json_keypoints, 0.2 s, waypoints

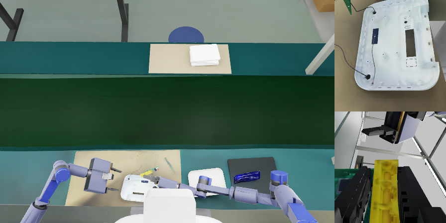R 309 121 148, 26 95 17, -23 -11 97, 16. L 291 260 141, -6 -74 -67, -100 7 1, 82. Camera 44 -2 1351, 46 2 -89, 2 -100 -1
{"right": {"points": [278.3, 6.5, 128.0, 313.3, 122.7, 130.7, 305.0, 118.9, 165.3]}, "left": {"points": [297.8, 349.0, 220.9, 240.1, 263.5, 141.1, 341.9, 256.7, 140.0]}}

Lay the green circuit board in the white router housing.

{"right": {"points": [278.3, 6.5, 128.1, 311.4, 121.9, 138.3, 306.8, 119.7, 157.6]}, "left": {"points": [313.5, 352.0, 208.0, 252.7, 259.4, 139.3, 353.5, 261.1, 123.5]}}
